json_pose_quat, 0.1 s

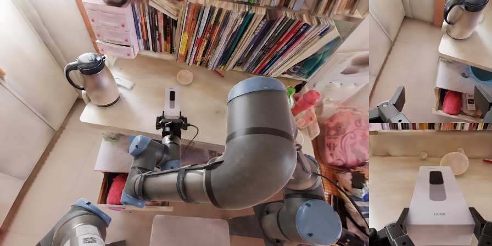R 531 -33 55, 96 -14 -26, -15 -99 0, 75. L 376 447 416, 47 -2 -88, 1 -100 2, 88. Camera 57 42 770, 49 -15 -86, -17 -98 7
{"right": {"position": [0.531, -0.033, 0.055], "rotation": [0.045, 0.791, -0.060, 0.608], "gripper": 0.075}, "left": {"position": [0.376, 0.447, 0.416], "rotation": [0.010, 0.970, 0.007, 0.244], "gripper": 0.088}}

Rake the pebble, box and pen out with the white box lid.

{"right": {"position": [0.553, -0.003, 0.057], "rotation": [0.031, 0.790, -0.041, 0.611], "gripper": 0.035}}
